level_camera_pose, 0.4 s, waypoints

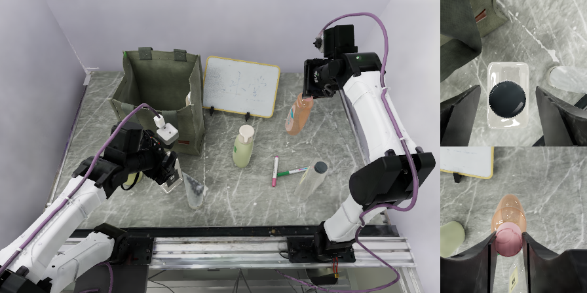R 294 587 546, -1 79 61, 100 1 1, 30. L -139 696 354, 52 67 54, 72 0 -69, 70. Camera 852, 3 86 51, 100 -4 0
R574647387499579561600501501030 L465674339552567554572500431070

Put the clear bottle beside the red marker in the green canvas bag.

R574647387499579561600500501000 L465674339552567554572500431066
